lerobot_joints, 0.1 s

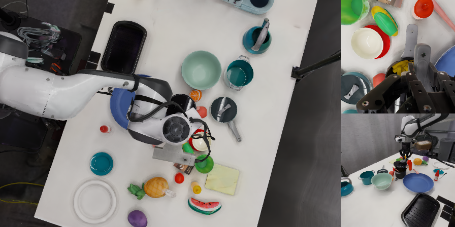R joints -12 43 15 -75 -9 117 -93, 745 -16 153, 2 2 -100, -99 -12 -2, 26. Camera 729 -58 1189, -2 10 -99, 95 31 1
{"j1.pos": -12.2, "j2.pos": 42.5, "j3.pos": 15.0, "j4.pos": -74.6, "j5.pos": -9.1, "j6.pos": 117.4, "j7.pos": -93.3, "grip.pos": 30}

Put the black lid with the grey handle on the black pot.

{"j1.pos": -15.8, "j2.pos": 45.0, "j3.pos": 16.2, "j4.pos": -76.9, "j5.pos": -6.5, "j6.pos": 125.0, "j7.pos": -98.7, "grip.pos": 0}
